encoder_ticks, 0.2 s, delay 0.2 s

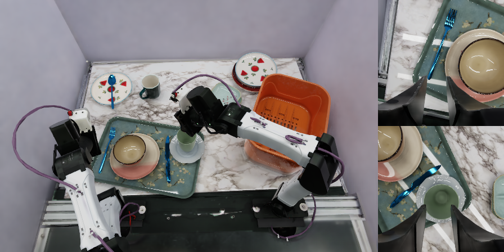R joints 53 90 80 -31 0 -1, 258 47 214, 44 60 -66, 81 -59 0, 35. L joints 25 41 46 -49 10 10, 195 379 185, 71 17 -68, 21 -98 -2, 28. Camera -167 35 948, 49 0 -87, -1 -100 -1
2653,3077,2961,1699,2048,2040,35,2335,2514,2576,1492,2161,2164,28

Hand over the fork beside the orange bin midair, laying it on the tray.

2653,3077,2961,1699,2048,2040,34,2294,2504,2618,1481,2046,2038,28
